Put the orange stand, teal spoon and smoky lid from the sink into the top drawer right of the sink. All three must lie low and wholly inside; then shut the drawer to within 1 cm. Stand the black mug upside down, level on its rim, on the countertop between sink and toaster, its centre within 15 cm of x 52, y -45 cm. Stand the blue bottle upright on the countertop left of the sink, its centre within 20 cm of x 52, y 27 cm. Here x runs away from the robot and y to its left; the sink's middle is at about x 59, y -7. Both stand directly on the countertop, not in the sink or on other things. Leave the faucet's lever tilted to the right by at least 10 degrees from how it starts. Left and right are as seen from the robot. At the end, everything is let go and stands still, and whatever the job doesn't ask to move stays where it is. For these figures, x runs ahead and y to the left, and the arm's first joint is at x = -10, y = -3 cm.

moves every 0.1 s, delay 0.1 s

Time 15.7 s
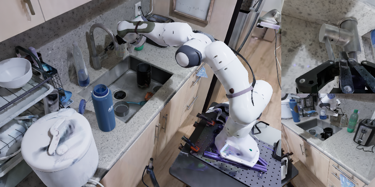C545 R441699551427566514481500402000e563634455

R510500523
R509499520
R507499517
R505499514
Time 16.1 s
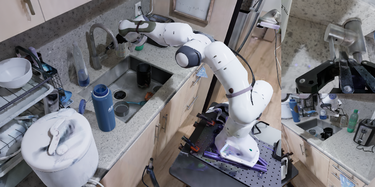C545 R443699554426566514481499402000e564636456

R504499512
R504500512
R505500511
R505501510
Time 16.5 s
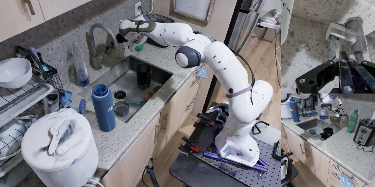C545 R443698555426566514481499402000e564636456

R503500508
R502500505
R500500502
hold
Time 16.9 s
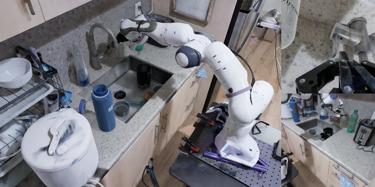C545 R444698558426566515479500402000e564637458

R499501499
R499501499
R499501499
R499501499
R499501499
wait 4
R508492496
R517484493
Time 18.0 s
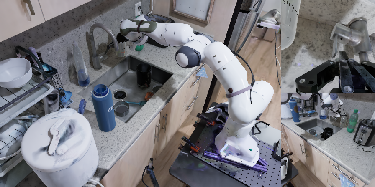C545 R444698558426565516479500402000e565637458

R532474487500501499540
R547465480499501497540
R561467469496503492539
R571472459494505488529
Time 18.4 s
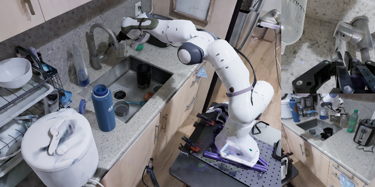C545 R449693559427566519476501403017e567630456

R575483453492508483520
R577492449491511481511
R572500449490514480500
R567506451488516481500
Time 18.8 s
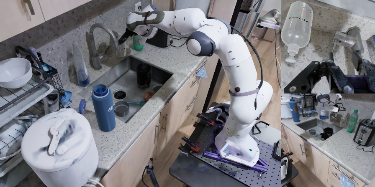C545 R465687553439576522468501405042e573613448

R560510456487518482500
R555514460485519482500
R549517464483521483500
R544518468482522483500
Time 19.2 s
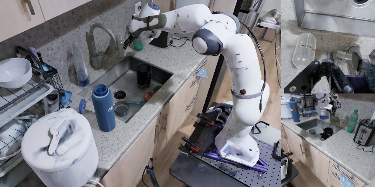C545 R478690544457587524451500413042e575604438

R539520472482524484500
R535520475482525484500
R530522478482525484500
R526523483482526484500
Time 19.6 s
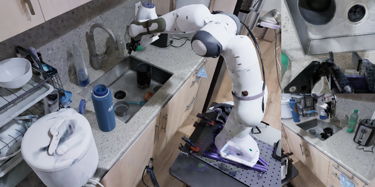C545 R485695539474595519434497425042e573603435

R523529487483526484500
R521535489484525484500
R516538492487519487500
R512538495491513490500
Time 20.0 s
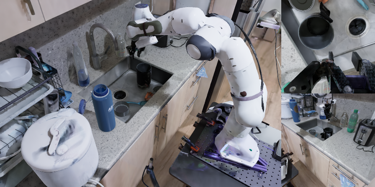C545 R492703534492599506415497447042e569608437

R509526497494507494500
R508514497495504496500
R508503496495503498500
R508496496495502498500
